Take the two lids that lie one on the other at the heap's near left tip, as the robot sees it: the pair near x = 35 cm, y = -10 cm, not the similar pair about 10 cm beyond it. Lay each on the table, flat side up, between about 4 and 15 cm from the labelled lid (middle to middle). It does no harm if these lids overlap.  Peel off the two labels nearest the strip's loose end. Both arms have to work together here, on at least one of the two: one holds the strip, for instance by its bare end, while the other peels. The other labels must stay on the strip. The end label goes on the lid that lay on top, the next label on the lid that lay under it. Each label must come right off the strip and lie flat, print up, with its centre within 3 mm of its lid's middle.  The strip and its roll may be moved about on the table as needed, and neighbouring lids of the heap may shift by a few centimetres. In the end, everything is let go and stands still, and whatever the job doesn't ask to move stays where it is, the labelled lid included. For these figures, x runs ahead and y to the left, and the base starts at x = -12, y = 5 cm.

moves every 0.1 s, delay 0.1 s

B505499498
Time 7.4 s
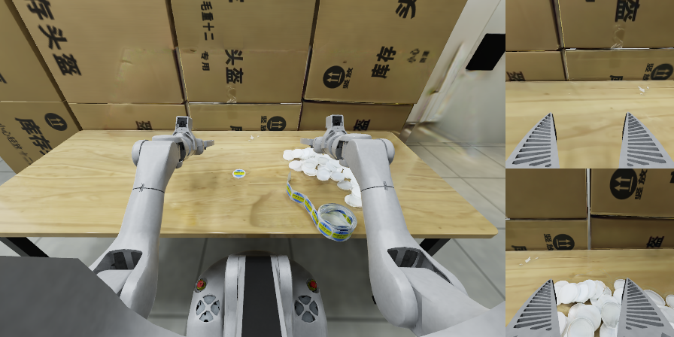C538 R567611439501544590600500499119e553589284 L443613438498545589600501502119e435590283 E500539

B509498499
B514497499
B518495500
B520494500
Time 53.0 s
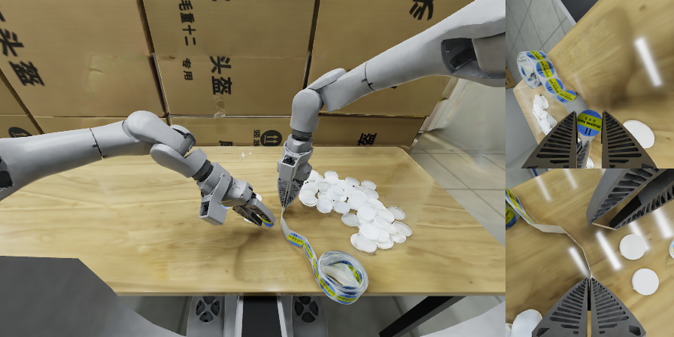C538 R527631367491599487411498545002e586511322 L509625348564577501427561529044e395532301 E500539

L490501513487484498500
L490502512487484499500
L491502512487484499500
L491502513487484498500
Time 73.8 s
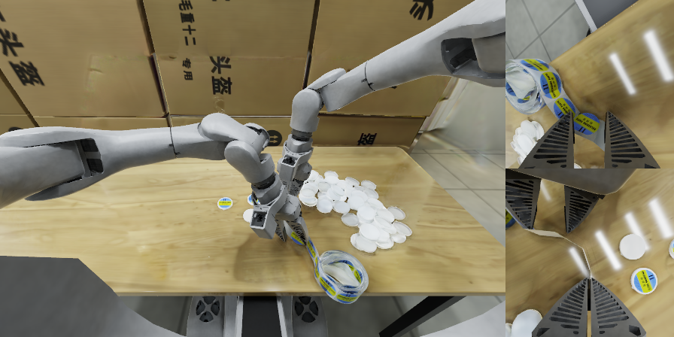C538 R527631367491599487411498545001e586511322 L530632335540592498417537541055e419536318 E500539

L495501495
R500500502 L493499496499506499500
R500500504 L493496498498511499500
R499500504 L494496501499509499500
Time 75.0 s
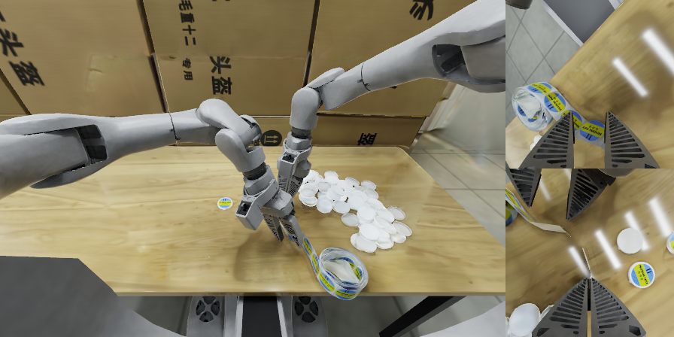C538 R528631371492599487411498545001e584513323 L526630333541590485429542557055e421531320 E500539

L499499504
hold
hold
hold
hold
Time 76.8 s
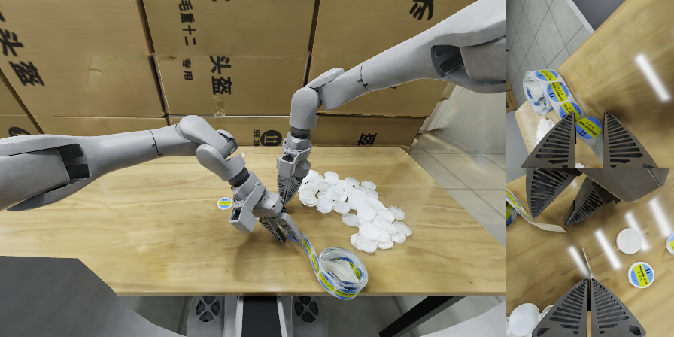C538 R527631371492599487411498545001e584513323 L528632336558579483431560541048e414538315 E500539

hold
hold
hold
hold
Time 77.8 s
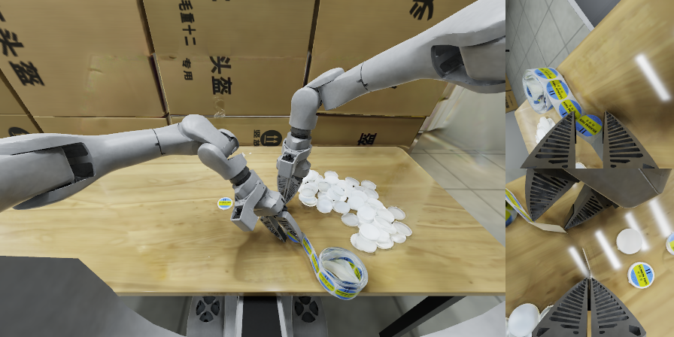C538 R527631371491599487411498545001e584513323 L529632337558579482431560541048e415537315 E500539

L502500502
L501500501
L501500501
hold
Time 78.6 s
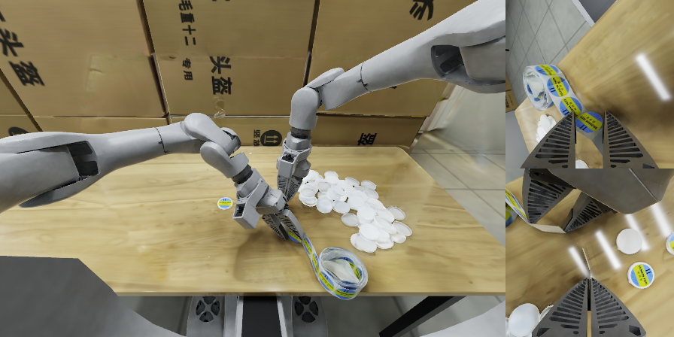C538 R527631371491599487411498545001e584513323 L530632337558579482431560541048e416537316 E500539

L501499503
hold
hold
hold
hold
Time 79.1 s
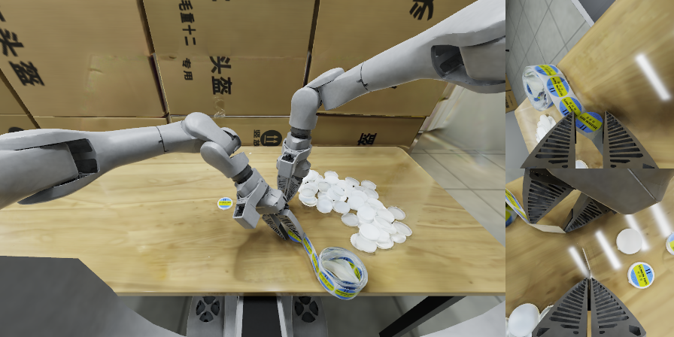C538 R527631371491599487411498545001e584513323 L530632338558580482431559541048e416536317 E500539

hold
hold
hold
R499500501500501500508
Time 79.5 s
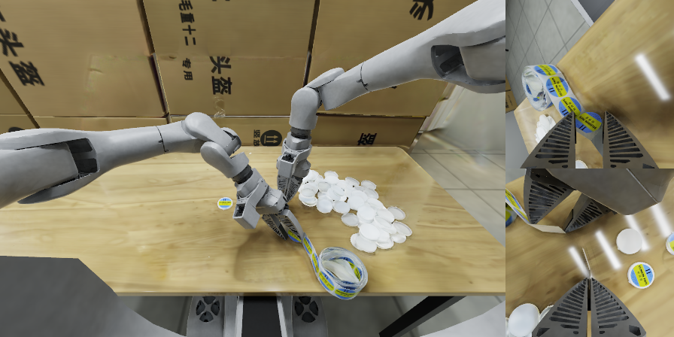C538 R527631371491599487411498545001e584513323 L530632338558580482431559542048e417536317 E500539

R498500501500502500508
R497500502500503500506
R498500502500503500500
R498500501500503500500
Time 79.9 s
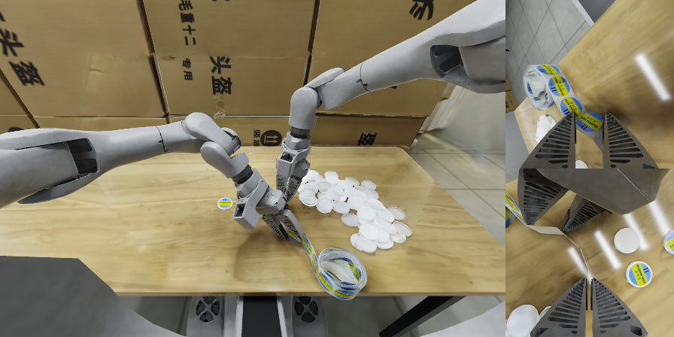C538 R526631371491599487412498548007e584513323 L530632338558580482431559541048e417536317 E500539

R498500501
hold
hold
hold
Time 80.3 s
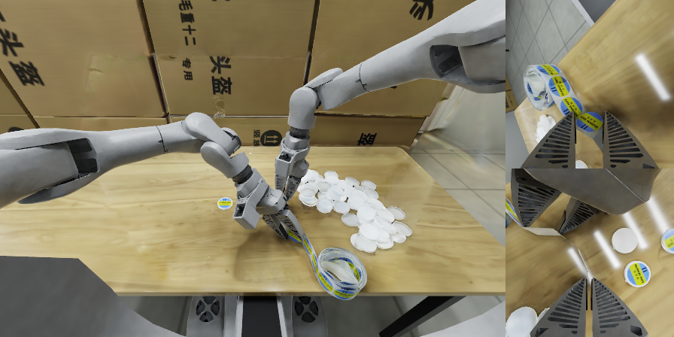C538 R526631371490599487413498549007e583513323 L530632338558580482431559541048e417536317 E500539

hold
L500500500500500500495
L500500500500500500495
L500500500500500500495
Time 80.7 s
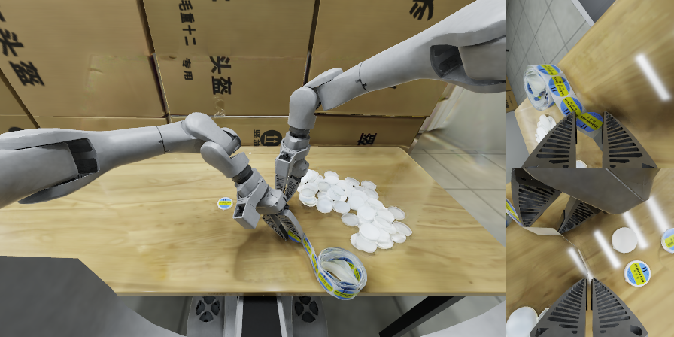C538 R526631371491599487413498549007e583513323 L530632338558580482431559541043e417536317 E500539

L500500500500500500495
L500500500500500500495
L500500500500500500495
hold
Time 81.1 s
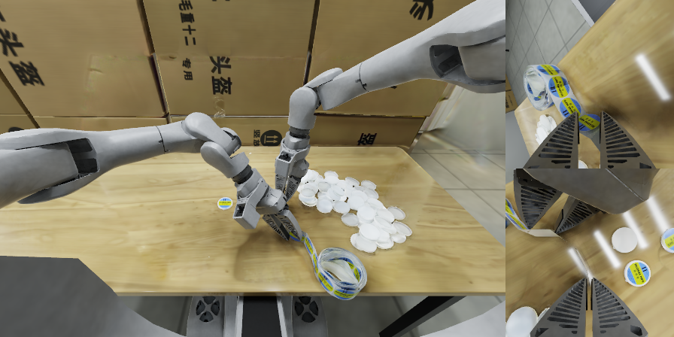C538 R526631371491599487413498549007e583513323 L530632338558580482431559541035e417536317 E500539

hold
hold
hold
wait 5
L500500500500500500514
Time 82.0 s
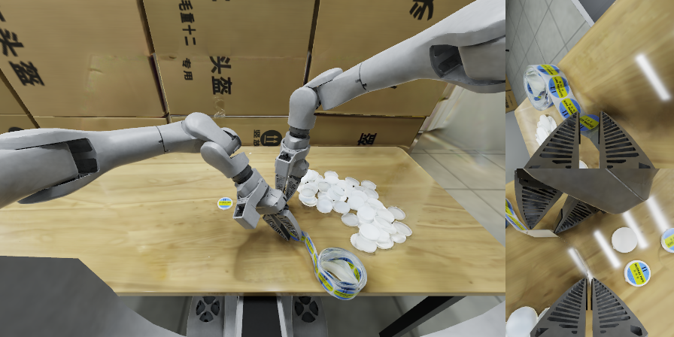C538 R526631372491599487413498549007e583513323 L530632338558580482431559541034e417536317 E500539

L500500500500500500514
L500500500500500500509
hold
hold
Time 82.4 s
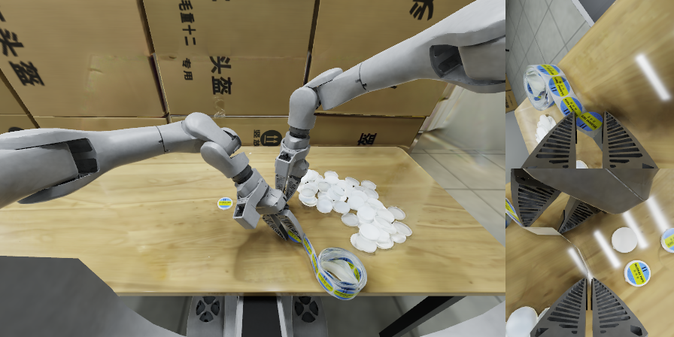C538 R526631372491599487413498549007e583513323 L530632338558580482431559541046e416536317 E500539

hold
hold
L497500497
L495500493
L494501492
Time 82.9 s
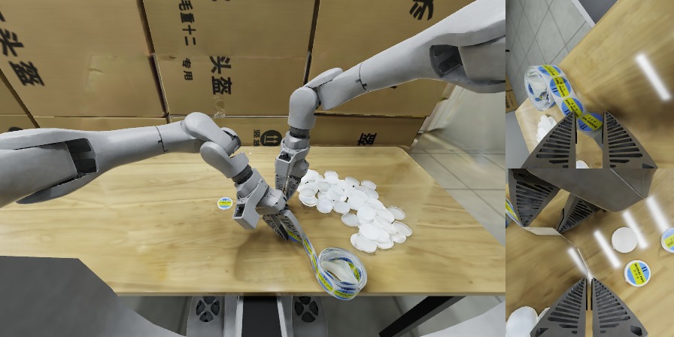C538 R526631372491599487413498549007e583513323 L530632337558579482432560542046e415536316 E500539

L494503493
L494503495
L495501497504499506500
L496500499508498510500
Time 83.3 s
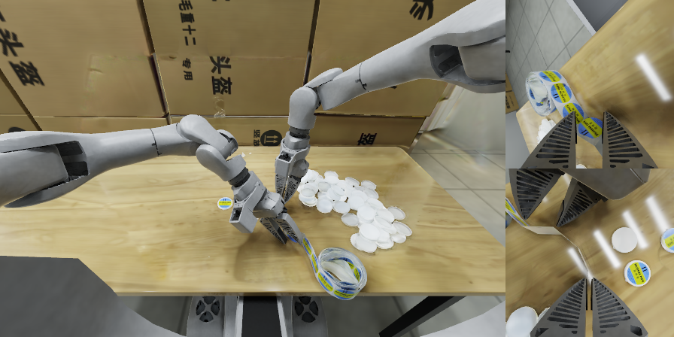C538 R526631372491599487413498549007e583513323 L528632334556581484429557542046e413536315 E500539

L498497500510498511500
L498497500510498512500
L498496500510499512500
L499495500510499511500
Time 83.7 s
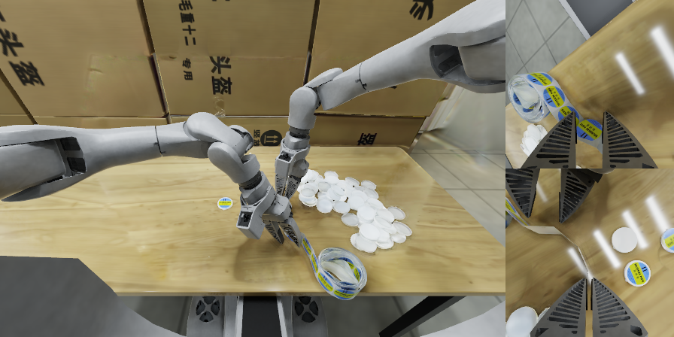C538 R526631372491599487413498549007e583513323 L526632334542591497420538546046e415534316 E500539

L500497500506499507500
L502498500502500502500
hold
L499500501
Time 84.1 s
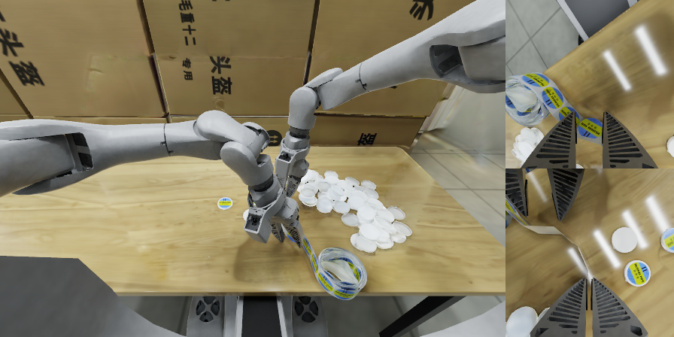C538 R526631372491599487413498549007e583513323 L527631334537593501418532548046e417533318 E500539

hold
L499500502
L499500501
hold
L500502503
L501504505500499501500
L503505506
L503505506500498501500
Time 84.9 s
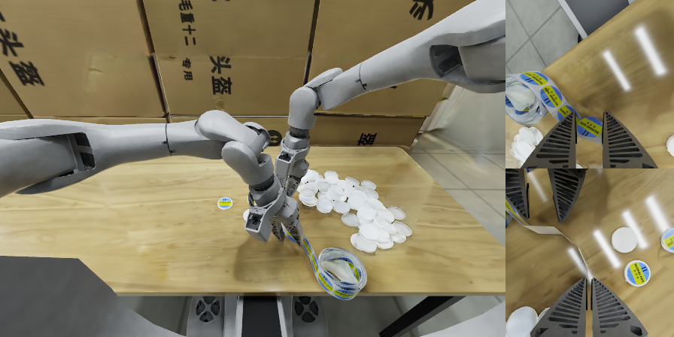C538 R526631372491599487413498549007e583513323 L527631335536593501417531547046e418533318 E500539

L502503505
L501502504e503492503
L501502504e503490504
L504498508
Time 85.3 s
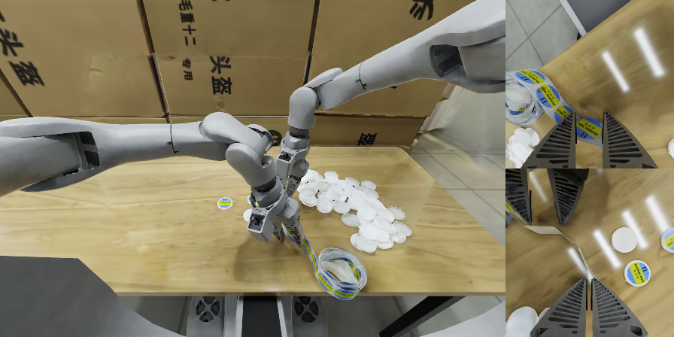C538 R526631372491599487413498549007e583513323 L528633336535594502417530546046e420532319 E500539

L504498506
L504499503
L504500501
L504500500
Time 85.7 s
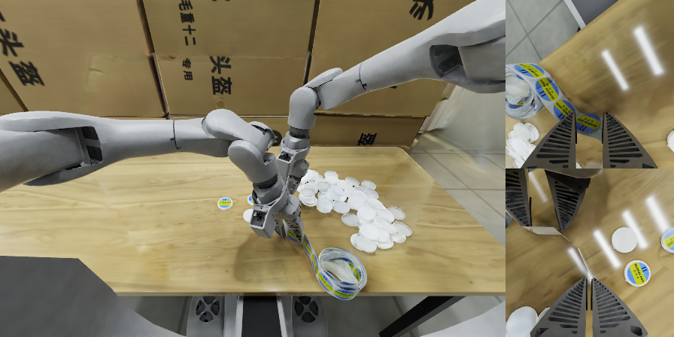C538 R526631372491599487413498549007e583513323 L529632338535594503416530546047e421530320 E500539

L503500499
L502500499
hold
hold
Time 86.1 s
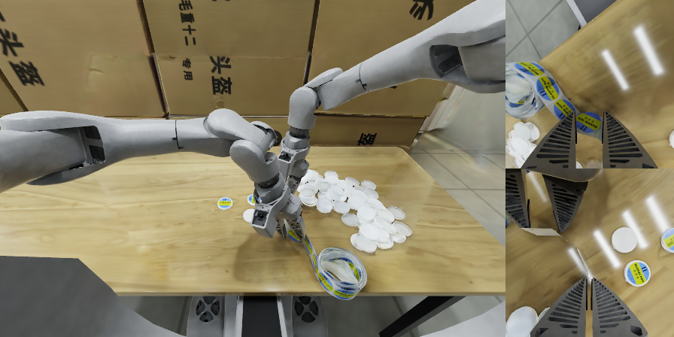C538 R526631372491599487413498549007e583513323 L529632338535594503416530546047e422530320 E500539

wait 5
L501501499
L501501499
L502501499500499500500
L502501499
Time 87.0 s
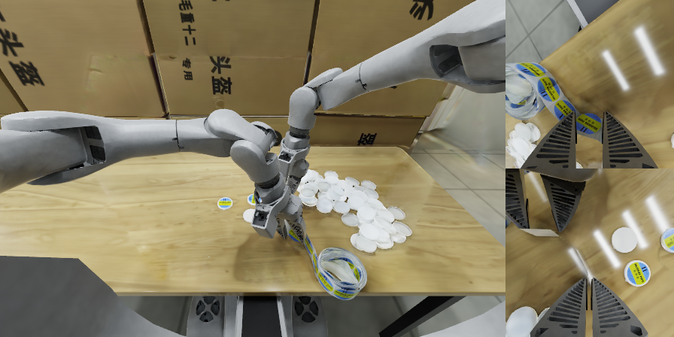C538 R526631372491599487413498549007e583513323 L530632338535593502416531546047e422530320 E500539

L501501498
L499502498
L499502499
hold
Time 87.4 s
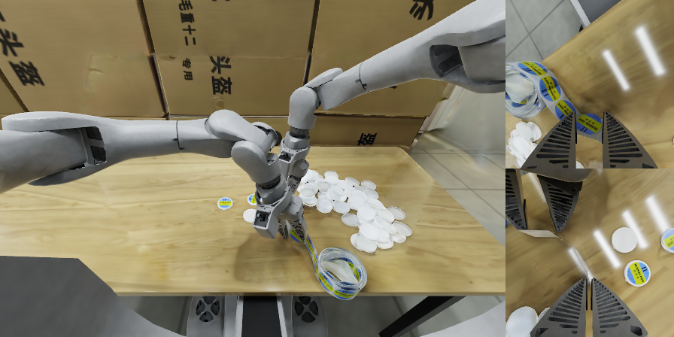C538 R526631372491599487413498549007e583513323 L531632338536593502416531545047e422531320 E500539

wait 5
L497500497
L494500494
L492500493
L492500493
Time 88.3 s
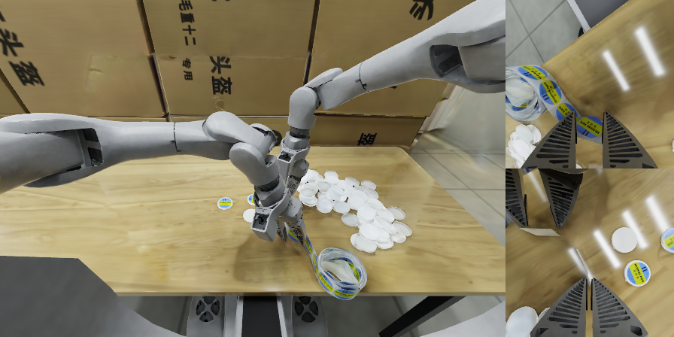C538 R526631372491599487413498549007e583513323 L529633335535593502416531545047e420531320 E500539

L495500496
L498499499498501498500e496493500
L500497501496502495500e495492500
L500493504495503494500
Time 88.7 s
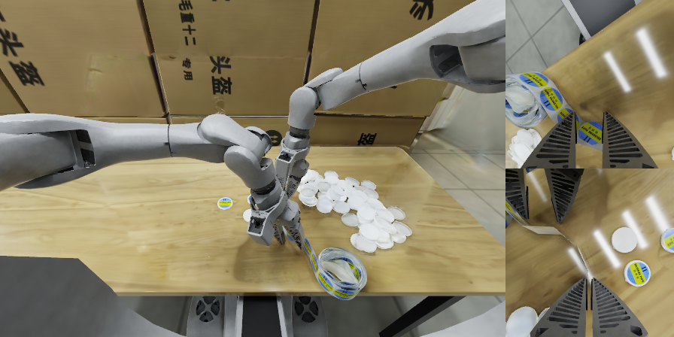C538 R526631372491599487413498549007e583513323 L528633333538592499418535545047e418530319 E500539

L499494503495504494500
L500493503495504494500
L499494504496504495500
L500494504496504495500
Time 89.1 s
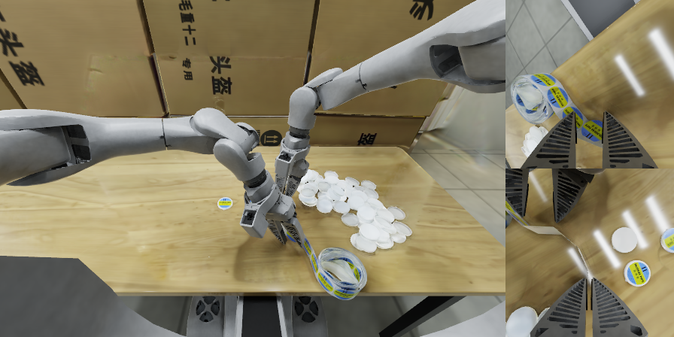C538 R526631372491599487413498549007e583513323 L528631333545589490423544546047e417529319 E500539

L500494503496504494500
L500496502498502496500
hold
hold
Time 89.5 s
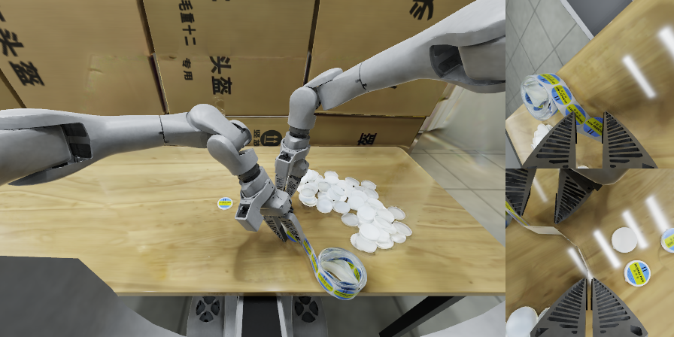C538 R526631372491599487413498549007e583513323 L528630334549586485427550547047e417529319 E500539

hold
hold
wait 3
L499500501500502500500
L499500502500504500500
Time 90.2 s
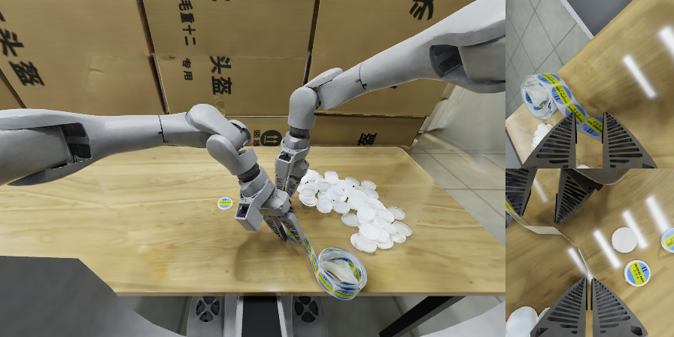C538 R526631372491599487413498549007e583513323 L528630334549586485428550548047e417529319 E500539

L499500503500504500500
L499499503500504500500
L499499503500505500500
L499499504500505500500
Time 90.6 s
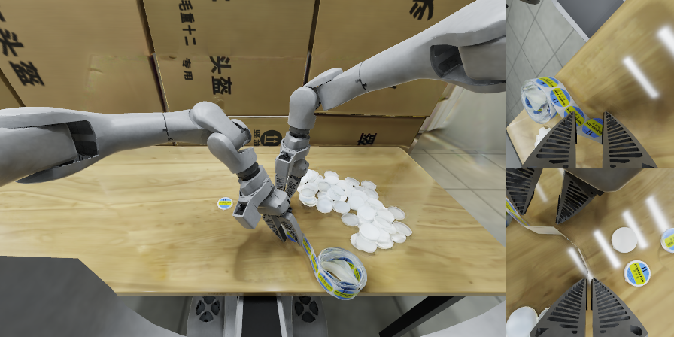C538 R526631372491599487413498549007e583513323 L527630334548585481431550552047e419528320 E500539

L501499505
L502499505
L503499505
L502499505e505491503
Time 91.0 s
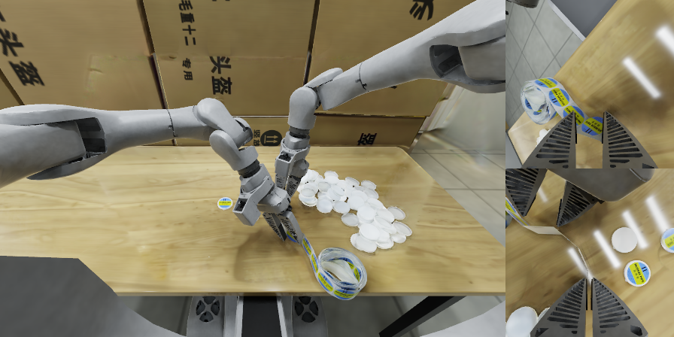C538 R526631372491599487413498549007e583513323 L528630335548585480432551554047e422527321 E500539

L502498505e505490504
L503497509
L501499505
L498500499
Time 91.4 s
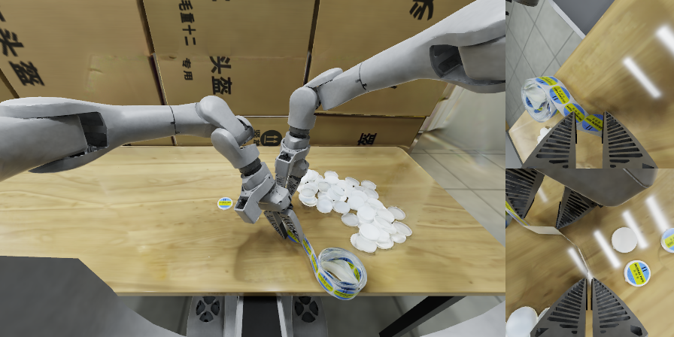C538 R526631372491599487413498549007e583513323 L528630336548585480433551554047e423526322 E500539

L497500497
L496501496
L497501497
L499502499500497500500
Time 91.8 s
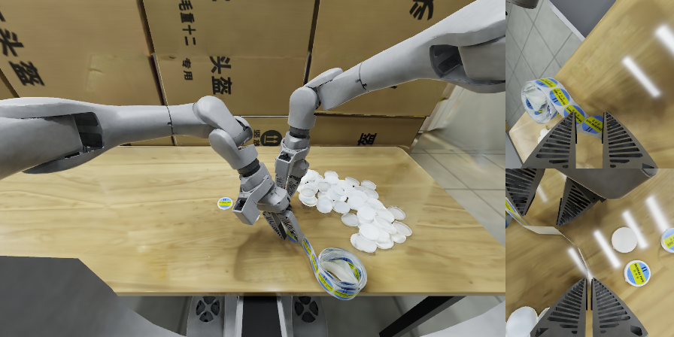C538 R526631372491599487413498549007e583513323 L527629335548586480433550555047e421526321 E500539

L500503500500494500500e494498498
L500504500499493501500e493499497
L500501504500494501500
L500501504500494500500
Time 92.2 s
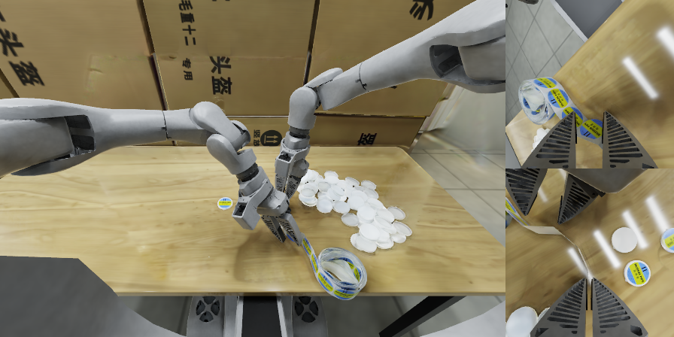C538 R526631372491599487413498549007e583513323 L527631335548586483429550550047e418526320 E500539

L500503501500494500500
L500503501500493500500
L500503500499493500500
L500502500499496500500
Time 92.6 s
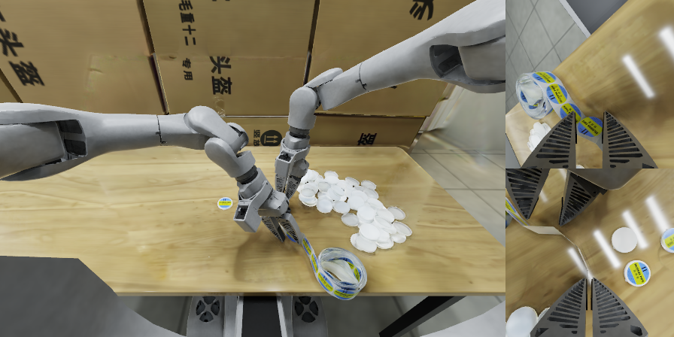C538 R526631372491599487413498549007e583513323 L527631335550586488425550544047e416527319 E500539

hold
hold
hold
L500501501499498500500
L501502501
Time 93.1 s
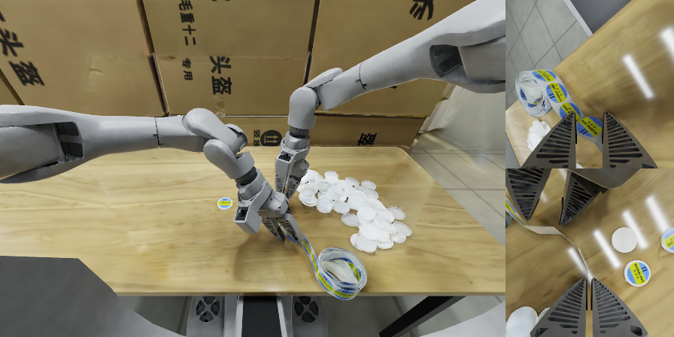C538 R526631372491599487413498549007e583513323 L527631335550586488425550542047e415527318 E500539

L501502501499498501500
L501501502499498501500
L502501503499498501500
L502501503500497501500
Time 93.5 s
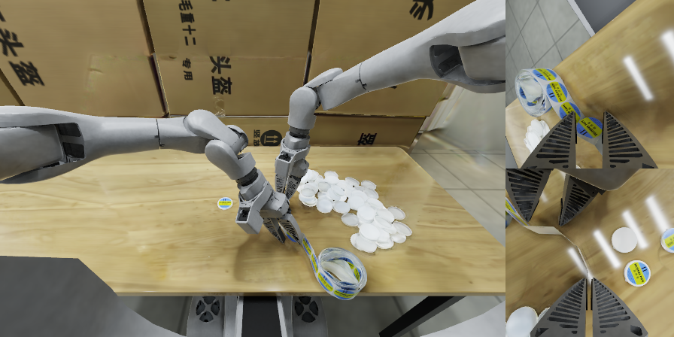C538 R526631372491599487413498549007e583513323 L528632335550586488423550540047e416528318 E500539

L503500504
L503499504
L503499503
L503499502
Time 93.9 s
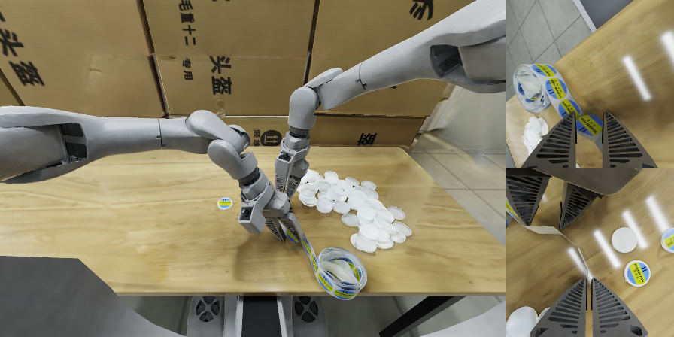C538 R526631372491599487413498549007e583513323 L529632337549586489422550538047e417528319 E500539

L503499502
L503499503
L501499502
L500500502
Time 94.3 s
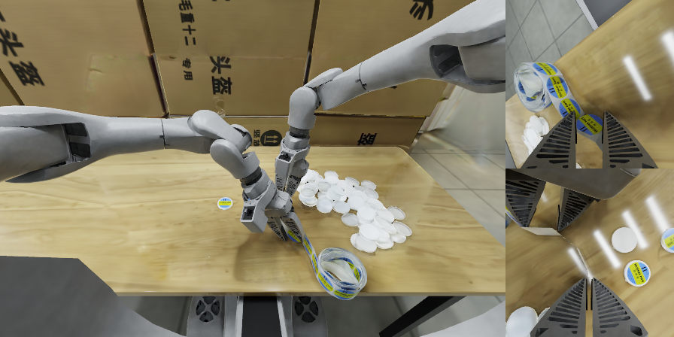C538 R526631372491599487413498549007e583513323 L530632337550586489422550538047e418528319 E500539

L499500502
L499500502
hold
hold
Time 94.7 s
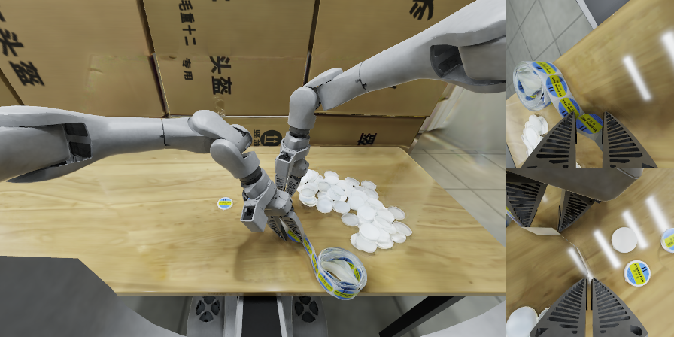C538 R526631372491599487413498549007e583513323 L530633338549586489422550538047e418528319 E500539

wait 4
L500500500500501500495
L500500500500501500495
L499500501500500500495
L499500501500500500495
L500500500500500500496
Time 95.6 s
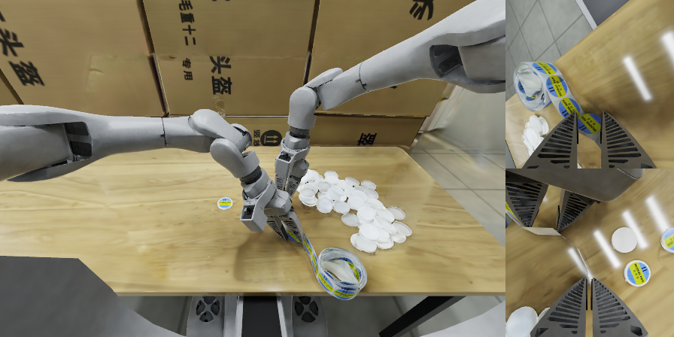C538 R526631372491599487413498549007e583513323 L529632338549586489422550538040e418528319 E500539

hold
hold
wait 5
R501500500500501500495 L500500500500500500495
R502500500500501500495 L500500500500500500508
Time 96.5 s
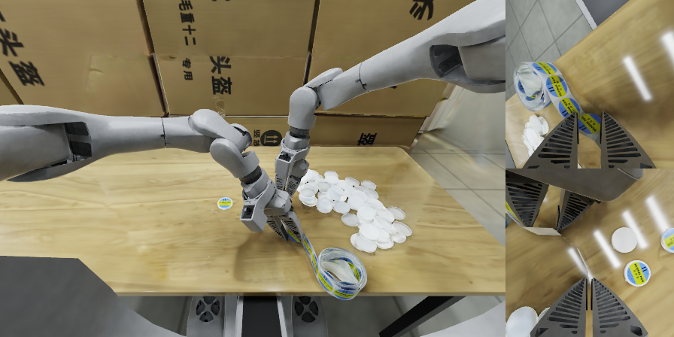C538 R526631372491599487413498549003e584513323 L529632338549586489422550538040e418528319 E500539

R502500499
R503500499
R502500500 L498500498
R502500501500500500508 L496500495
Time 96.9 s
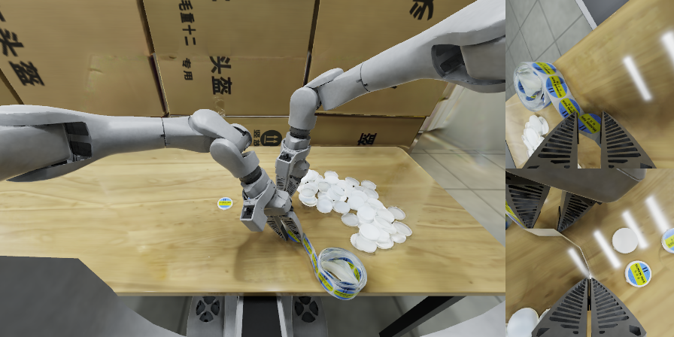C538 R526631371490599487413498550002e584513323 L529632337550586488422550539040e417528319 E500539

L493499492
L492499490
L495500492
L496499494
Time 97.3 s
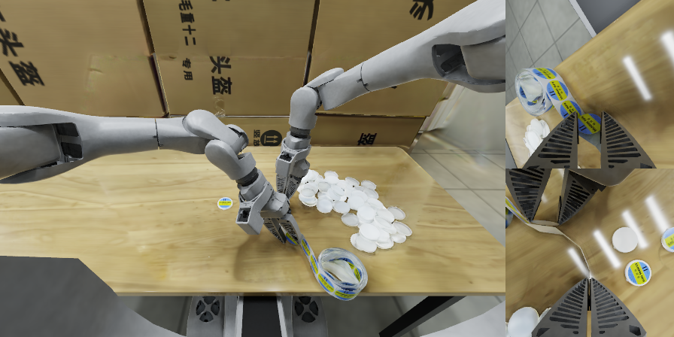C538 R526631371490599487413498550002e584513323 L527632335550586489423550539040e414527318 E500539

L496498494
Re498495501 L496498493
Re498494501 L496498494
L496498495
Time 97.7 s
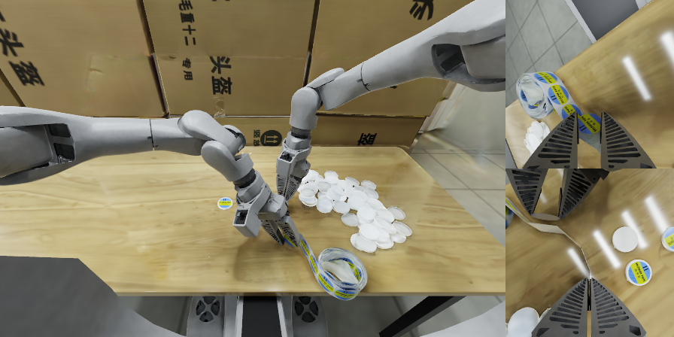C538 R526631371490599487413498550002e584513323 L526631332549586489423549539040e412527317 E500539

L496498495
L496497495
L498498496
hold
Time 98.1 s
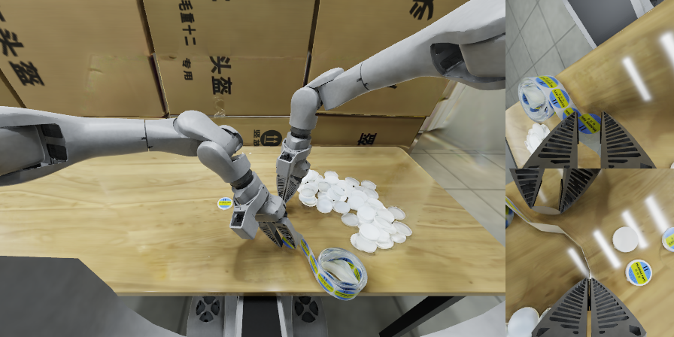C538 R527631371490599487413498550002e583512323 L524630331549586489423549539040e411527316 E500539

hold
hold
hold
hold
hold
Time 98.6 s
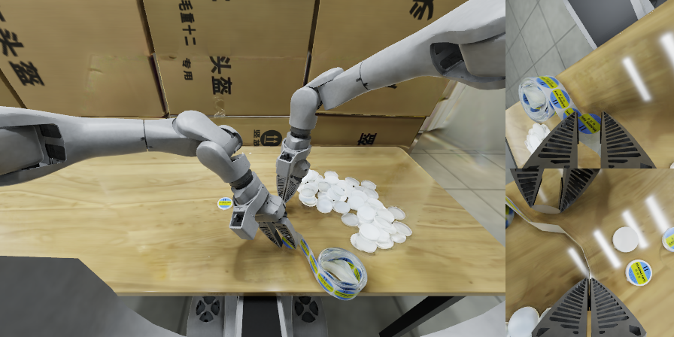C538 R527631371491599487413498550002e583512323 L524630331549586489422550539040e410527315 E500539

hold
R500500500500500500526 L495497502494494498500
R500500500500500500526 L489494504489488496500
R500488500500500500516 L486494509488485494500
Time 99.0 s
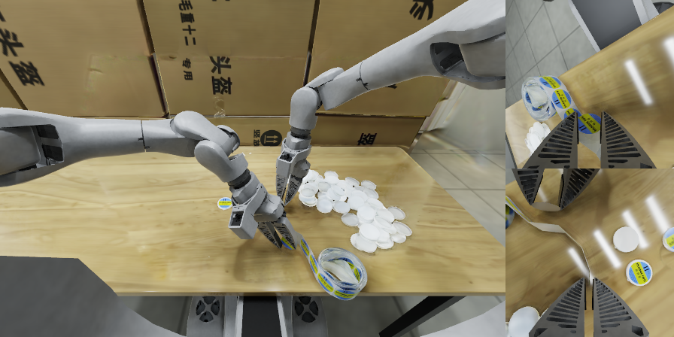C538 R527631371491599487413498550025e584511323 L522629330552584486421554529040e408527314 E500539

R500476500 L486494509488485494500
R504470502 L486494509487485494500
R507468504 L486494509487485494500
R516471507 L487496509487485494500
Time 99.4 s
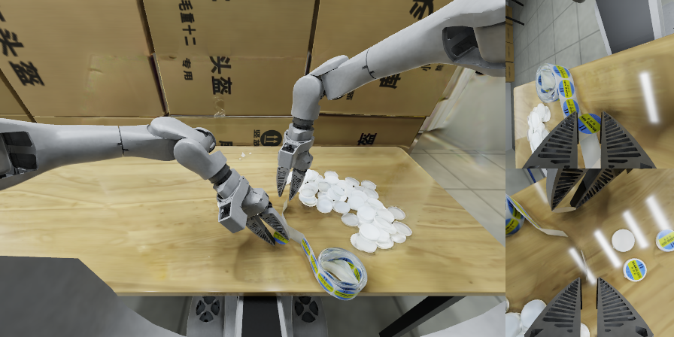C538 R529621372491599487413499550027e586507322 L517626333563576483423564502040e402528309 E500539

R524475509 L488497509487485494500
R530480512 L488498508487485495500
R533484513 L489499509488485495500
R523491508 L493501507493491497500
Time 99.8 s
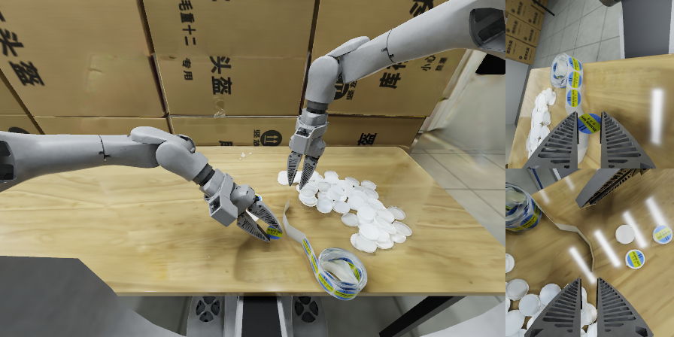C538 R539613375490599487413498549027e589504320 L514624336572568484431568475040e397529305 E500539

R511497503e501492499 L493501507492491496500
R504500500e497491500 L493498508489488494500
R498498502 L490500509488485494500
R498499501 L491501509487485494500
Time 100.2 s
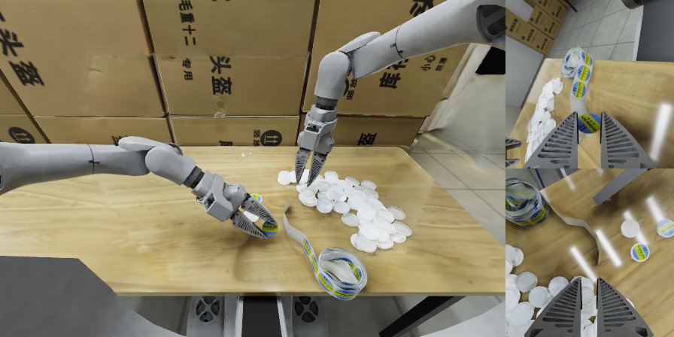C538 R542612376491599487413498550027e590503319 L511623339578561487441567456040e395530302 E500539

L491502510487485494500
L491502511488485494500
L491502512488485494500
Re496492500 L491503512487485494500
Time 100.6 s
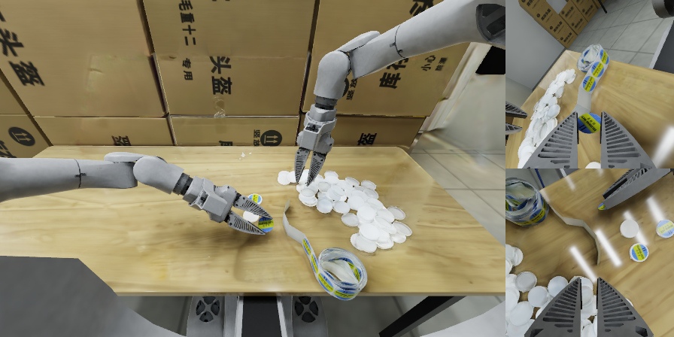C538 R542612376491599487413498550027e590502320 L508623343586551494458562433040e392533298 E500539

Re495491500 L492504512487485494500
R498497502 L492504512487485494500
L491504512488485494500
L491504513488485494500
